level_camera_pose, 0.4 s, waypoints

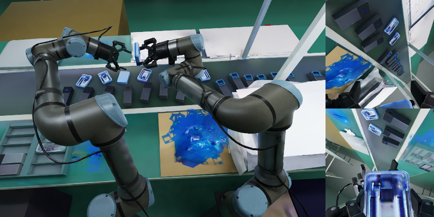R -137 626 746, -92 37 14, 3 41 -91, 74. L -199 687 782, 78 61 15, 31 -58 75, 88. Camera 1047, -2 82 57, 100 2 0
R466657436408537514503541409074 L450672445578561515531442575088

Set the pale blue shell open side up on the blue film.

R466657436408537514503541409034 L438706469552583518575445537088
